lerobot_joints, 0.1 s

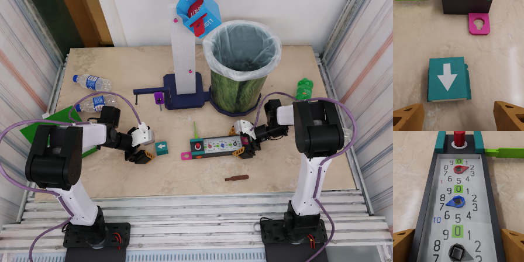R joints 3 119 60 -34 -59 -95, 308 -144 23, -8 85 -52, 100 9 0, 68. L joints -6 101 45 -19 46 69, 289 155 34, 9 -73 -68, -99 -14 2, 55. Camera -168 -5 967, 49 0 -87, -2 -100 -1
{"right_j1.pos": 3.5, "right_j2.pos": 118.9, "right_j3.pos": 60.0, "right_j4.pos": -34.3, "right_j5.pos": -59.0, "right_j6.pos": -94.6, "right_grip.pos": 73, "left_j1.pos": -5.6, "left_j2.pos": 101.5, "left_j3.pos": 44.8, "left_j4.pos": -19.4, "left_j5.pos": 46.1, "left_j6.pos": 68.6, "left_grip.pos": 60}

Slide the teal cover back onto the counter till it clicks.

{"right_j1.pos": 3.4, "right_j2.pos": 119.0, "right_j3.pos": 59.6, "right_j4.pos": -33.7, "right_j5.pos": -58.6, "right_j6.pos": -94.5, "right_grip.pos": 29, "left_j1.pos": -5.7, "left_j2.pos": 99.7, "left_j3.pos": 44.5, "left_j4.pos": -16.2, "left_j5.pos": 49.9, "left_j6.pos": 65.3, "left_grip.pos": 60}
